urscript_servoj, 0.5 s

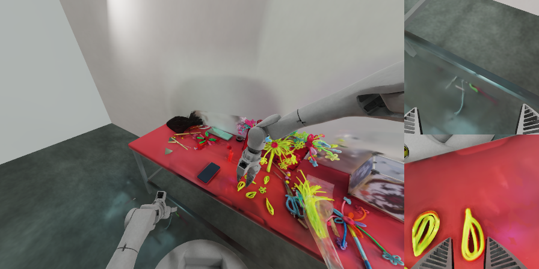R joints 63 -34 -148 -98 18 0 45, 485 -209 38, 0 0 -100, 69 72 0, 39. L joints 67 0 -1 -102 0 55 1, 438 245 -195, 50 3 -87, 2 -100 -2, 119. Base. Camera 46 28 645, 83 1 -55, 3 -100 3
servoj([1.0909, -0.6004, -2.5806, -1.7056, 0.3158, 0.0035, 0.7937]) # right
rq_move(171) # right
servoj([1.1668, 0.0070, -0.0115, -1.7781, -0.0002, 0.9586, 0.0149]) # left
rq_move(2) # left
set_base([0.000, 0.000, 0.0000])

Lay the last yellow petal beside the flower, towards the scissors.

servoj([1.0795, -0.5948, -2.5749, -1.6994, 0.2999, 0.0057, 0.7933]) # right
rq_move(169) # right
set_base([0.000, 0.000, 0.0001])
